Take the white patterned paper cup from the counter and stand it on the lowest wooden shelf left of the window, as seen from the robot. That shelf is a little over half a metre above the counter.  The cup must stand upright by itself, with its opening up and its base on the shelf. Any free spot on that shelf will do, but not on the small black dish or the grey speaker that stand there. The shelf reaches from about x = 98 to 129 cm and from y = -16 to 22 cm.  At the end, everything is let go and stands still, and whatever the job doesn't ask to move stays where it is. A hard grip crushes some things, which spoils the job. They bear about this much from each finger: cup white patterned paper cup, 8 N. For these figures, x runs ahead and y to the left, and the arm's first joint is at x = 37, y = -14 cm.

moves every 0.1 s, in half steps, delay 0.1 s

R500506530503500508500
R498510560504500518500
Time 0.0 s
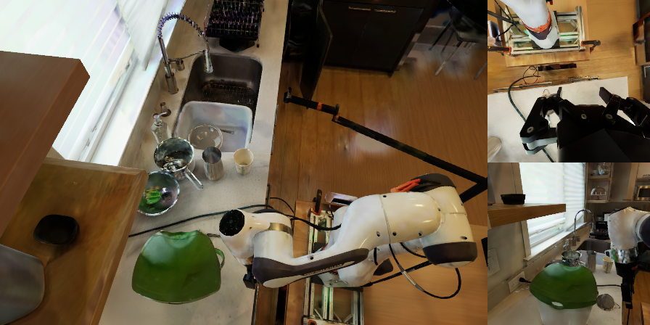C560 R518757296525596486472494404085e619669309

R498516588507498525500
R503510578506498521500
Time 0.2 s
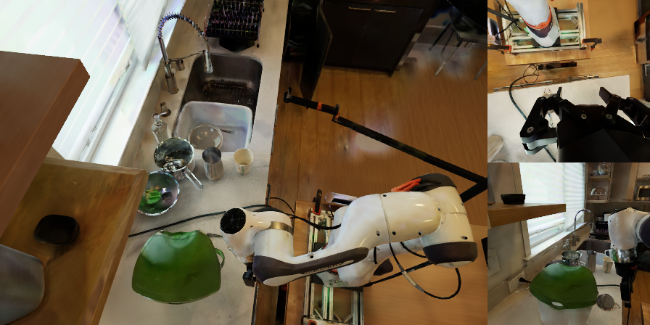C560 R517758300522597487472494404085e620669309

R508510582507498525500
R508510586508496527500
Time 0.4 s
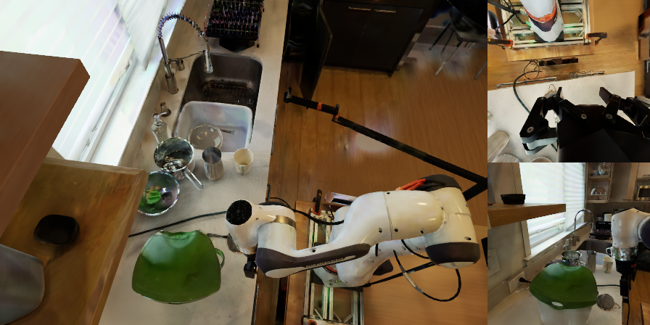C560 R516759305517598488472493404085e623670308

R508514599509496531500
R511510577507496525500
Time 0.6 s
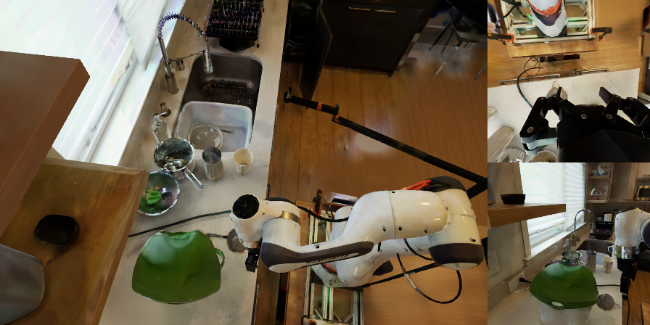C560 R516760311512599489472493404085e626672308

R511510579507496525500
R511510583510496528500
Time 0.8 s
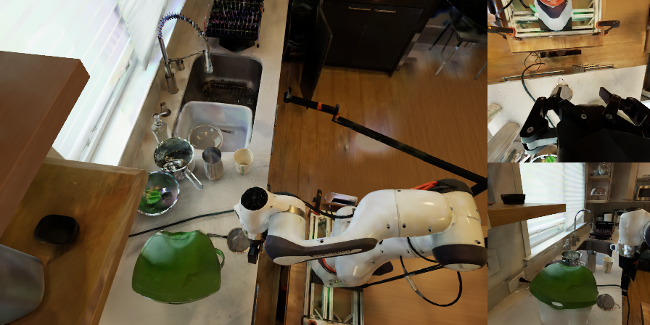C560 R516761317506599490473492404085e630673307

R510512598511496530500
R511510577509498524500
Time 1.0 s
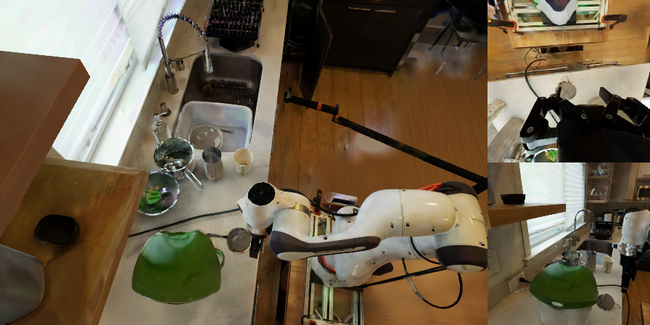C560 R516762322500600492474493404085e633675306

R513510578507498525500
R511510583510496526500
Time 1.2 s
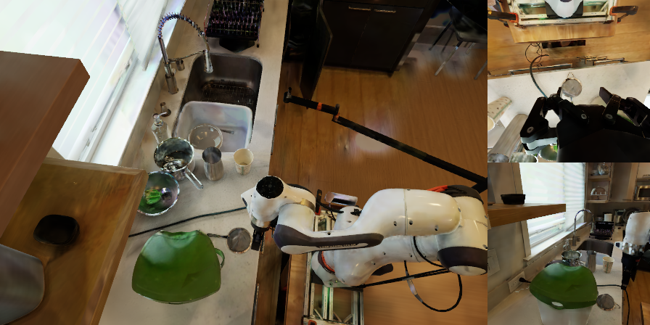C560 R517763328495600494474492404085e636677305

R512514598511496530500
R511510577509496524500
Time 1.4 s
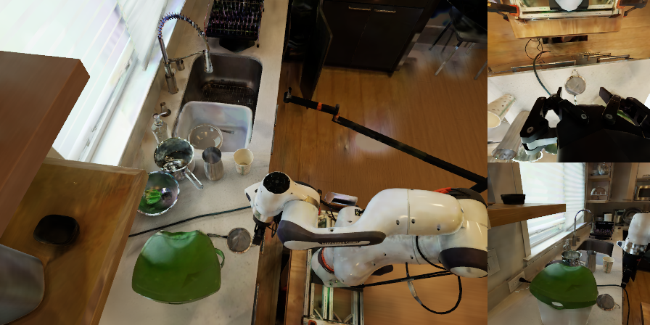C560 R517764334489599495475493404085e638679304

R513510576509496524500
R512510581510496528500
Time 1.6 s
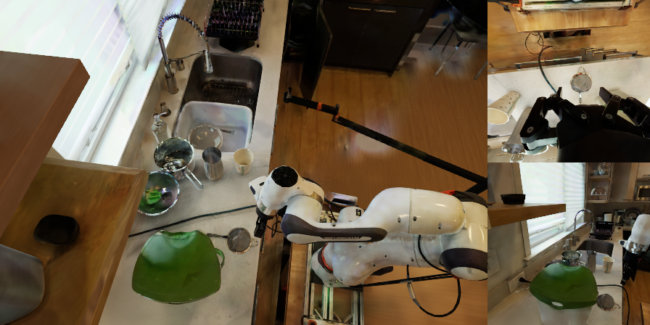C560 R518765340483599496475492403085e641681302

R512512593512496532500
R514510574509496524500
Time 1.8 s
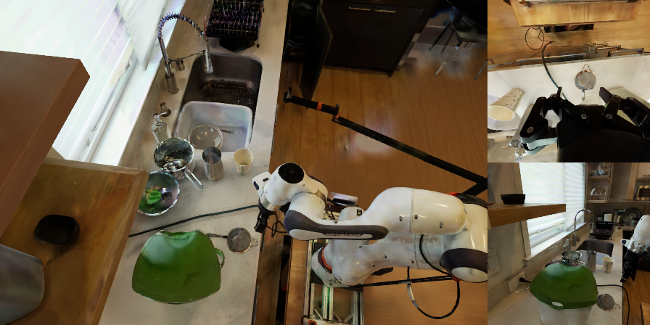C560 R518766345477597498476493403085e642682301

R516510573509496524500
R513510578510496528500
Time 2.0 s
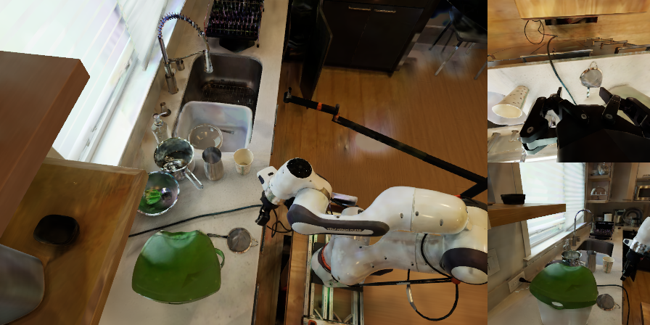C560 R518767351471596499477492403085e644684300

R512512593512496532500
R513510572511496524500
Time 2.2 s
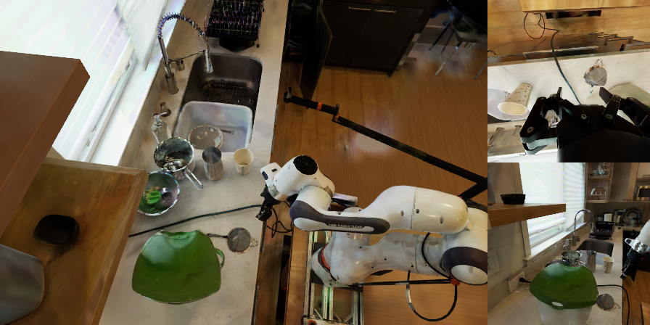C560 R519768357465594501478492403085e645685300

R514510574511496524500
R513510578512496528500
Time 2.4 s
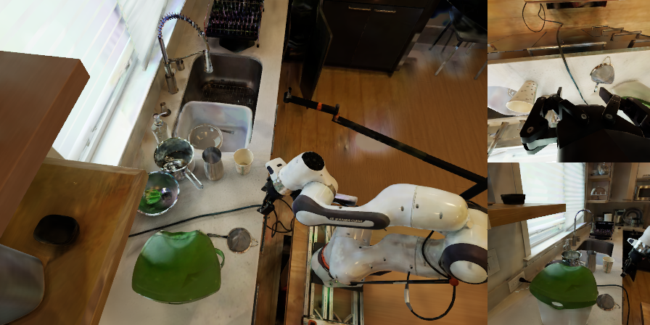C560 R520769362459591502478492403085e645685299

R514512593513496531500
R517518600512496534500
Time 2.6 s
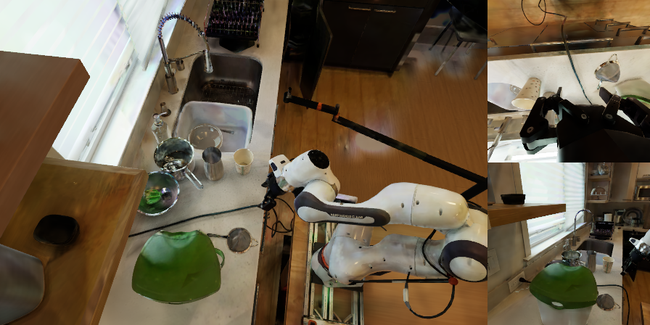C560 R520769368452588504479493402085e646686300

R518520604512496534500
R516520596513496531500
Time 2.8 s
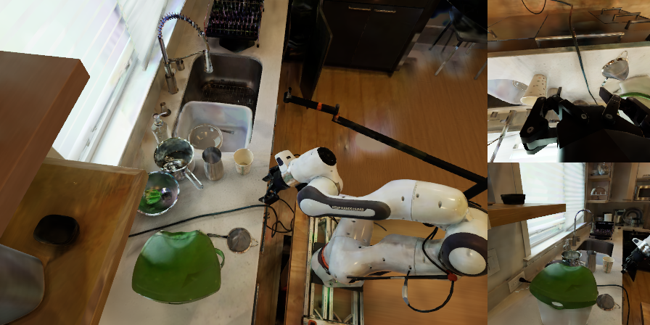C560 R521770375444583506480493402085e647686302

R511520594514496533500
R506518593515496535500
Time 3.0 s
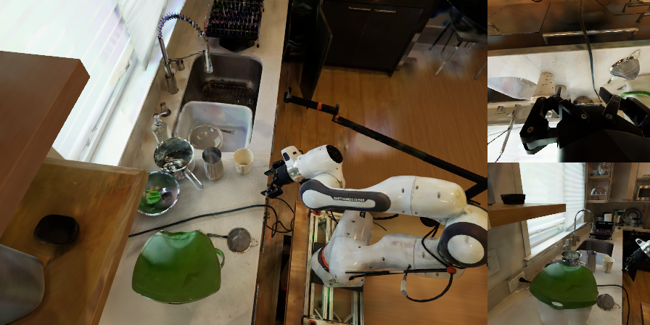C560 R523771382437578508481494402085e648686306

R503516580512496532500
R504512575512496532500
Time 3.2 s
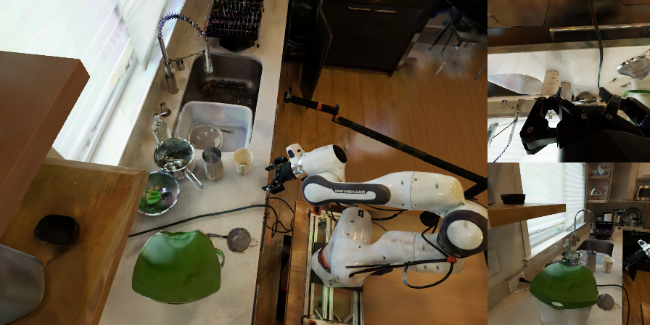C560 R524773388431571510481495402085e650688311

R502506571511496530500
R500500564511494530500
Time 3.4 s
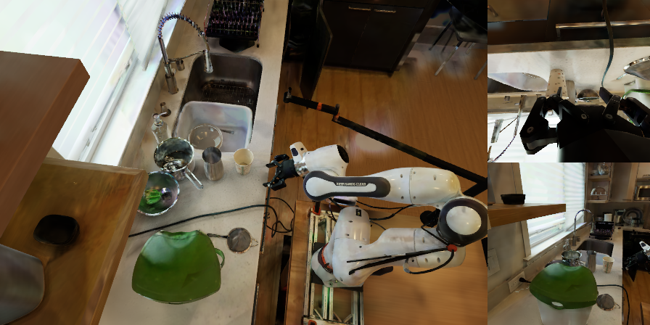C560 R525775393426566511482496402085e652691317

R498496552510494526500
R494492543510496526500
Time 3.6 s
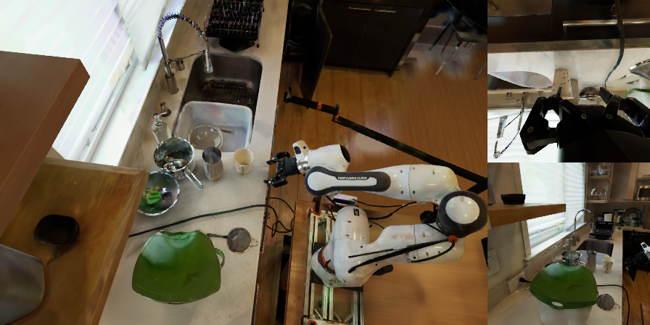C560 R525776398422562512482497402085e655694322

R494490536509496524500
R494490532508496523500
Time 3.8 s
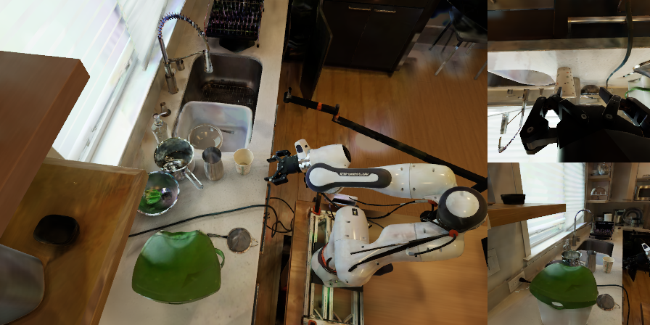C560 R525777400419558512483497402085e658698325

R496490529508496523500
R496488529509498520500
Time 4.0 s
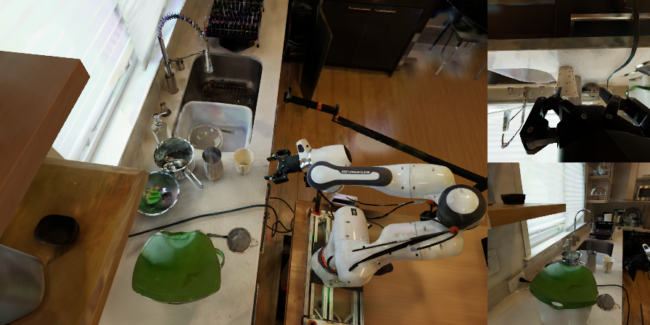C560 R526777402417554512484497401085e660702327

R495490527509498520500
R495490527509498520500
